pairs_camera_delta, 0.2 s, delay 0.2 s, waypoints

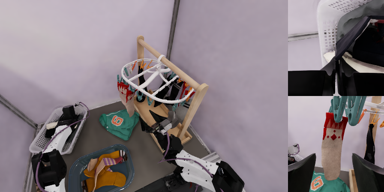R 11 104 689, -50 -86 5, 80 -44 40, 65. L -579 166 911, -63 -9 77, 58 61 54, 4. Camera 916, 0 -68 -73

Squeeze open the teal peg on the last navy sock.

R: position x=+0 y=+0 z=+0 rotation rx=-0.3 ry=+0.3 rz=-0.3 grip=+1 | L: position x=+0 y=-5 z=-2 rotation rx=+0.9 ry=+0.0 rz=-0.1 grip=-4
